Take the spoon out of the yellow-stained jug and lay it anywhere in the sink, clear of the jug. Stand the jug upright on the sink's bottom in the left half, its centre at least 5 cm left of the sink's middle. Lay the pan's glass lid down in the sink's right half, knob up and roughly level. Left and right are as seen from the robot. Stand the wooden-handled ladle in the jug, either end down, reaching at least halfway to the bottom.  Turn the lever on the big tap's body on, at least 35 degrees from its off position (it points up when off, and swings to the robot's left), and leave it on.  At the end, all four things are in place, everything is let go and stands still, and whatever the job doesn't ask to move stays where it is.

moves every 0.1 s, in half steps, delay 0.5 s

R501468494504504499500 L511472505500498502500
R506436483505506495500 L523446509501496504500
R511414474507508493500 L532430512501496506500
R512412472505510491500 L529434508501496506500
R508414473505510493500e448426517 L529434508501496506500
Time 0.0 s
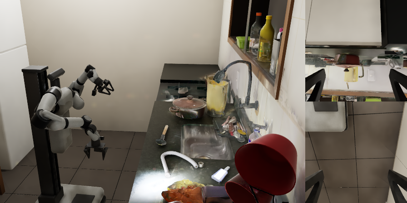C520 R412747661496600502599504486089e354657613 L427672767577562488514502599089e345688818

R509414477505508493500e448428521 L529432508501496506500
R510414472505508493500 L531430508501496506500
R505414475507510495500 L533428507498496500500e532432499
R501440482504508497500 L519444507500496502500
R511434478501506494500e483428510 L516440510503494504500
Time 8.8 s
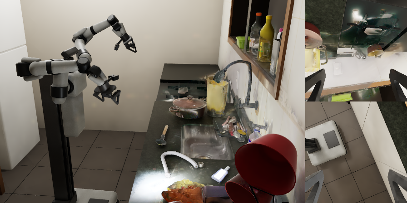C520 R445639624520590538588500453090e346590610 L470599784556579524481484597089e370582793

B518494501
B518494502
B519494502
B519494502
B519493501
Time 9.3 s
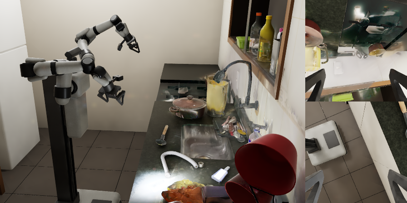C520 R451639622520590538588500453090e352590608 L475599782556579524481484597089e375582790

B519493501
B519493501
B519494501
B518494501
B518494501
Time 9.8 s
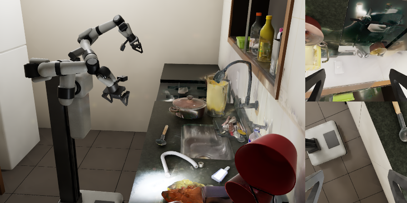C520 R457639620520590538588500453090e358590605 L480599780556579524481484597089e381582788

B518494501
B518493502
B519493502
B519493502
B519493501
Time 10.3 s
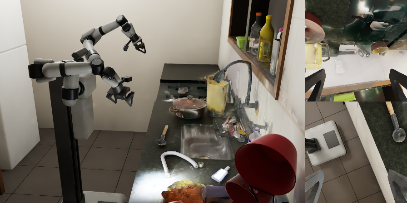C520 R463639617520590538588500453090e364590602 L486599777556579525480484597089e386582785

B519494501
B519494501
B519494501
B518494501
B518493501
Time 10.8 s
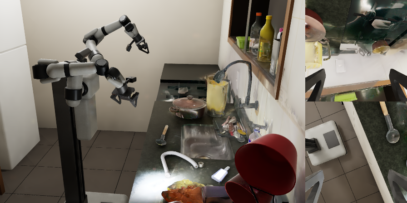C520 R469639615519590538589500454090e370590599 L491599775556579525480484597089e391582782

B518493501
B518493502
B519494502
B519494501
B519494501
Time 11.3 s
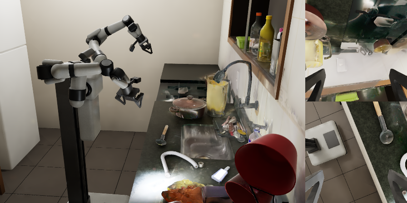C520 R475639612519590538589500454090e376590597 L497599773556579525480484597089e397582780

B519494501
B518493501
B518493502
B518493501
B519494501
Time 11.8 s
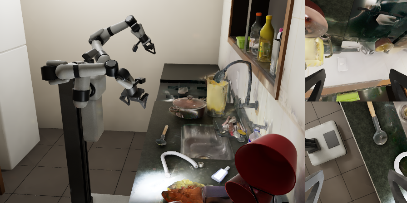C520 R481639610519590538589500454090e382590594 L502599770556579525479484597089e402582777

B519494501
B519494501
B519493502
B518493502
B518493502
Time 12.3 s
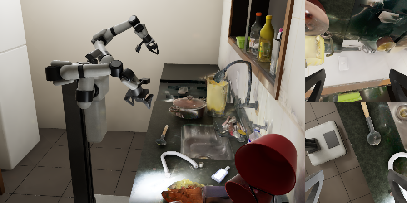C520 R487639608519590538589500455090e388590592 L508599768556579525479484596089e408582775

B518494501
B519494501
B519494501
B519494501
B519493501
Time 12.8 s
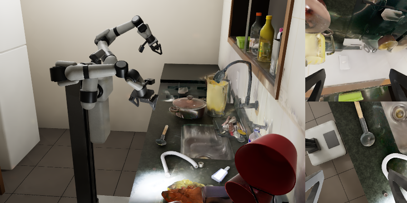C520 R493639605519590538589500455090e394590589 L513599766556579525479484596089e413582772

B518493501
B518493502
B518493502
B518494501
B519494501
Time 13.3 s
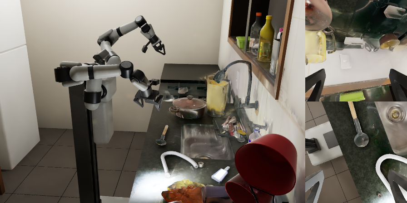C520 R499639603519590539589500455090e400590587 L519599764556579526479484596089e419582770

B519494501
B519494502
B519493502
B519493501
B518493501
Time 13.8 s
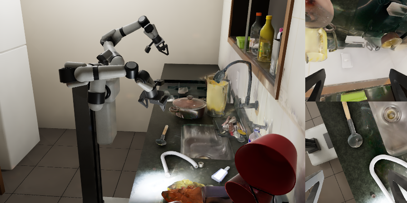C520 R505639601519590539589500455090e406590584 L524599761556579526478484596089e424582767

B518493501
B514495501
B509497501
B505498500
hold
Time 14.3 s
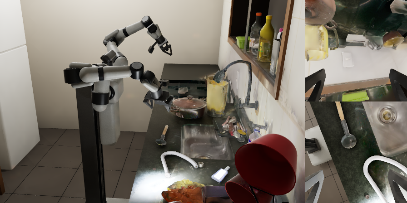C520 R511639599519590539590500456090e412590581 L529599759556579526478484596089e429582765

hold
hold
hold
L514518479499496484494
L528532455495492470494
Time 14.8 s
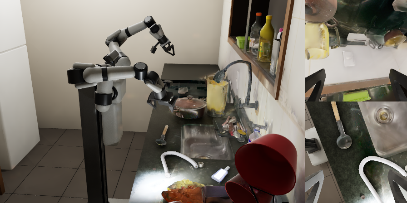C520 R514639597519590539590500456090e416590580 L533599758555579526478484596089e432582763

L520520454496496476500
L520508458497494472495
L528520459497488466495
L516530458496496478500
L519522464496494476494
L528520461495488466494
L518530458496494478500
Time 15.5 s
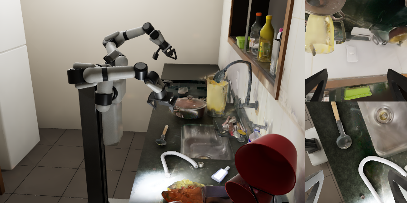C520 R515639597519590539590500456090e416591580 L537604751565571526472490595082e427583762

L521528462496494478494
L532528461495490468494
L521526450496498478500
L527506445499498472495
L538510460496490462494
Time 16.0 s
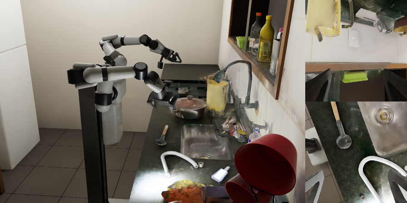C520 R515639597519590539590500456090e416591580 L543610740579555529464502593072e423585762

L527532461496496480500
L533516465496496476500
L543526468495490466500
L531546471494494482500
L536544479495494484500
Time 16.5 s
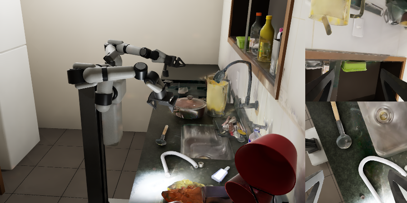C520 R515639597519590539590500456090e416591580 L550616733587536534459515590063e431591766

L549530483493490470500e601524483
L537546483494494482500e585518480
L536532475496496482500
L544494478495494468500
L543532486494492478500
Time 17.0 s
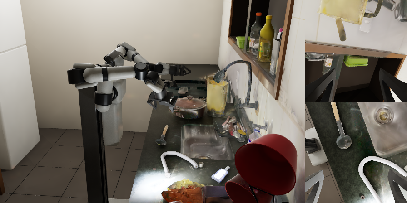C520 R515639597519590539590500456090e416591580 L559622725591517537459527587061e450596768

L521536488497498492500
L517522490497498492500
L520514494497496488500
L522522496495494490500
L517518492495496490500
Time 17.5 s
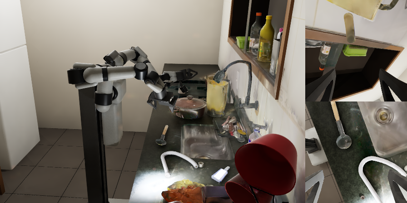C520 R515639597519590539590500456090e416591580 L569627723590499544460539583061e470602764

L514512495497498492500
L512514497497498494500
L512510499495496492500e522506482
L512510497495496492500e524504480
L509510493497498494500
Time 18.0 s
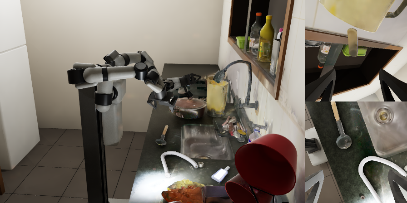C520 R515639597519590539590500456090e416591580 L574632721589492546462544581061e480608761

L506504495
L502504502
L500504502
L500504502
L500504502
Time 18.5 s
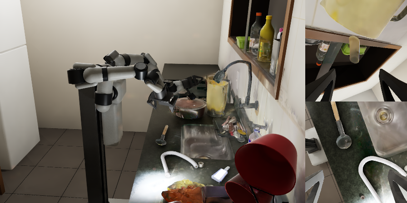C520 R515639597519590539590500456090e416591580 L577634721587487548463547580061e485611758

L500504504
L500504502
L500504502
hold
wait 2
L523498510504502500500
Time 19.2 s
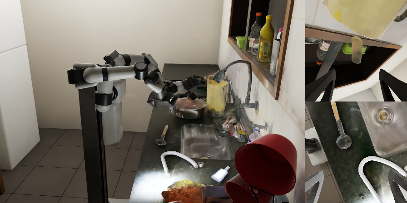C520 R515639597519590539590500456090e416591580 L578634720587486548463548580061e486611757

L546494520506502501500
L552494523506500501500
L544498518
L537504513
L533504513
L519506506502502504460
L506506499502502504460
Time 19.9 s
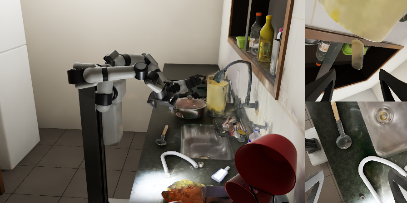C520 R515639597519590539590500456090e416591580 L583632723587485548464547580061e487612757

L500506498502502502460
L500504498502502502474
L500504496502502502483
L502504496502502502483
L500502498502502500483
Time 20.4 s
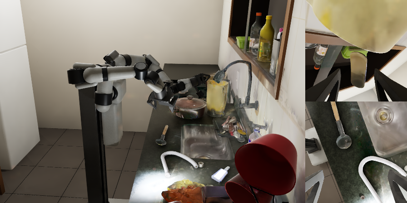C520 R515639597519590539590500456090e416591580 L591632727586485548463546581036e488613756

L500482500
L500460500
L500428502
L500404502
L498394502
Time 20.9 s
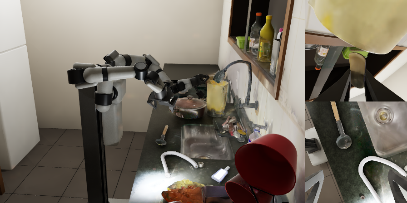C520 R515639597519590539590500456090e416591580 L591632726587485547464546581018e488612756

L498398504e473476515
L498400504e477480514
L499406506
L499418506
L498404502
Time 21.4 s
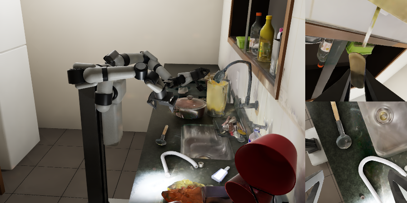C520 R515639597519590539590500456090e416591580 L591619726587486547464545582018e484607757

L498392498
L498398502e492486501
L499440506e498498502
L499484508
L505524506
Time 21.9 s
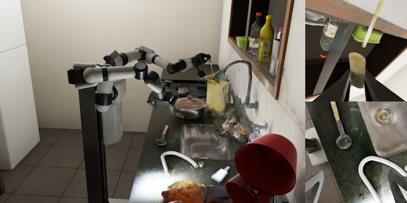C520 R515639597519590539590500456090e416591580 L591596726587487547463545582018e479600759

L502514504
L500504502
hold
hold
L500504502
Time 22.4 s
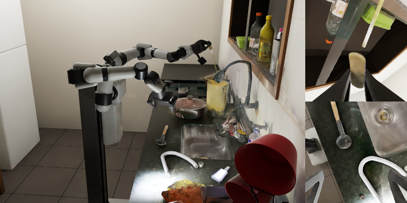C520 R515639597519590539590500456090e416591580 L591578726587484546465545582018e477596759

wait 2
L491456493
L481410486
L473404472492498501490
L474434462488498505490
L489510449483502516490e523504488
L498554452480502520490e529516491
L500562454482502518490
L500564454482502518490
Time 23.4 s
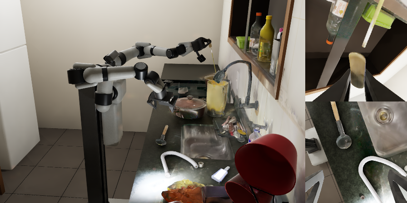C520 R515639597519590539590500456090e416591580 L589571725587487547463545581018e477594758

L496564454480500518490
L495568450478502520490
L497568448478502520490
L498568452478502520490
L495566450478502518490
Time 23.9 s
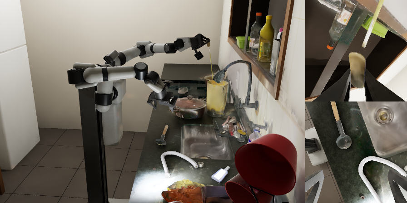C520 R515639597519590539590500456090e416591580 L586573715588504548457551575018e480593755

L493566450478500518490e518500474
L495566448480500520490e515494470
L496560452480500518490
L496552454477500516490
L496560454478500518490
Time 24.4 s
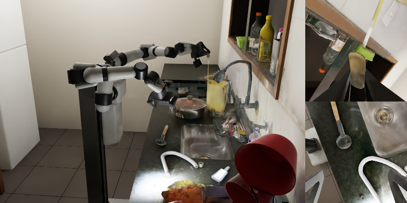C520 R515639597519590539590500456090e416591580 L585590705585528544448555566018e486596751

L496568454478500520490e518504472
L496568454478500520490e515498470
L498556452479500516490
L497552448479502514490
L497560450478502518490
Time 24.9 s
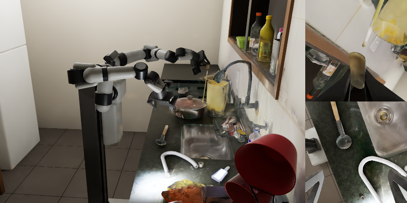C520 R515639597519590539590500456090e416591580 L584605693579549537439556557018e491597746

L498568452478500520490e520514474
L500564454478498518490e516508472
L497556450479500516490
L497556448479502516490
L498564452478500518490
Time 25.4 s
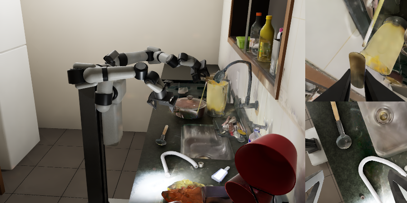C520 R515639597519590539590500456090e416591580 L583621682569567526430553547018e496599740

L498568454478498518490e520528478
L498564452478500518490e518526476
L500558452479500516490
L497562450478500518490
L498568452478498520490
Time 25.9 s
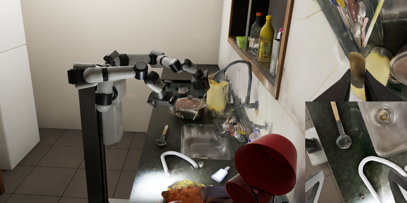C520 R515639597519590539590500456090e416591580 L581637671556582513421548539018e501605735

L496566452478498520490
L496566452480498518490
L498564454480500518490
L498566454480500518490
L498568460483500514490
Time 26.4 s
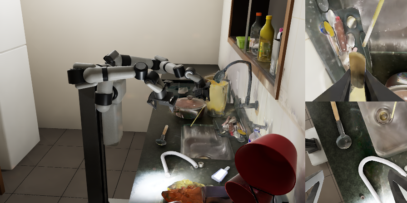C520 R515639597519590539590500456090e416591580 L580653660541591498414540531018e506613731

L497574462485500511490
L497574464487500511490
L500544478493500507490
L500544482
L502554482496500500490
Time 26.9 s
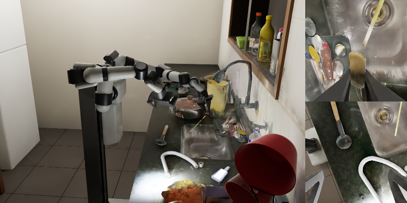C520 R515639597519590539590500456090e416591580 L579668650527595483408531525018e510626726

L500576480
L501560490
L503556490
L507558485
L505574486
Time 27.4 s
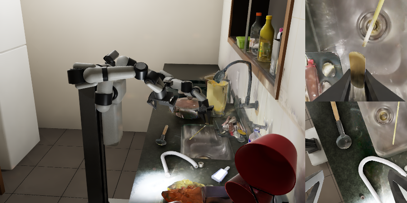C520 R515639597519590539590500456090e416591580 L579682645521595476406526523018e511635723

L499554490
L501550490
L507556485
L505566486
L501570488
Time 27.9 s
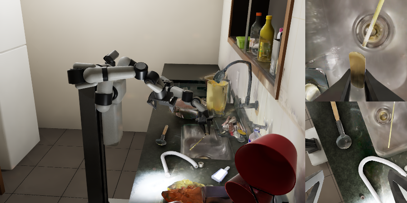C520 R515639597519590539590500456090e416591580 L579697642520595475406526522018e510643720

L503566486
L501540488
L501530490
L507528491
L505520491
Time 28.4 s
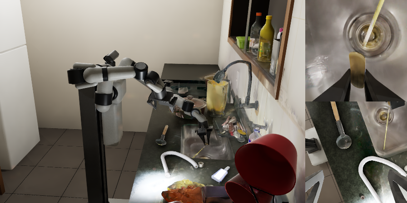C520 R515639597519590539590500456090e416591580 L579713641519595475406525522018e509650716

L502508496
L506498495498500498523
L506498497500500496523
L506498497500500496520
L506498499
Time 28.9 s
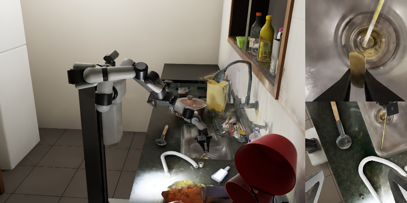C520 R515639597519590539590500456090e416591580 L579723639519595475406525523018e508655712

L504498500
hold
hold
L498484504
L493464509
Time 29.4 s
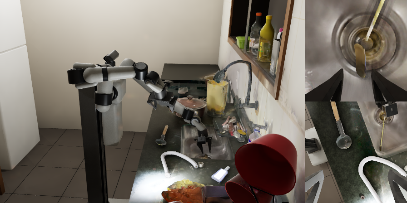C520 R515639597519590539590500456090e416591580 L579724639519595475406525523039e508656712

L490454517
L488460525
L490482519503498506500e500500520
L495500512e499508508
L495510507
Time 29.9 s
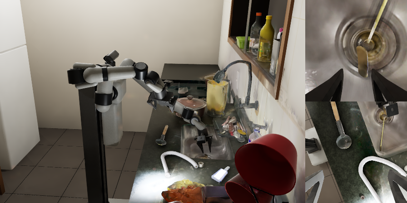C520 R515639597519590539590500456090e416591580 L579720638521594474407527523039e508655713

L494510505
L496506504
L496506504
L498506504
L498504502
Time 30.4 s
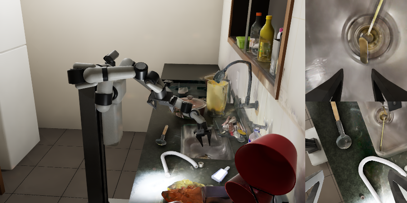C520 R515639597519590539590500456090e416591580 L578713640521594474407527523039e508653717

L498504502
hold
hold
L500472502
L498442504
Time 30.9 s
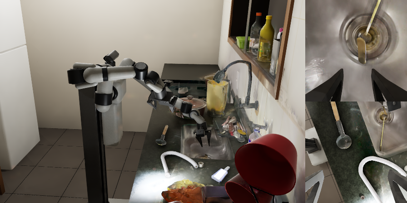C520 R515639597519590539590500456090e416591580 L577713640520595475406526523039e508652718

L500422504
L502444502
L501450506
L497442508
L501424508
L504444502
R515508527 L503452510498496498500
R529512552502500500500 L500450520496494502500
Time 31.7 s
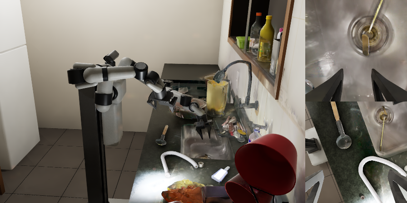C520 R515639597519590539590500456090e416591580 L577701641520595475406526523039e509647720

R540514569 L504436526498494500500
R527508548 L510452517
R526508546502496498500 L506462522498494500500e499490514
R533510553 L507458533494490505500
R541514569502496498500 L514446543494486503500
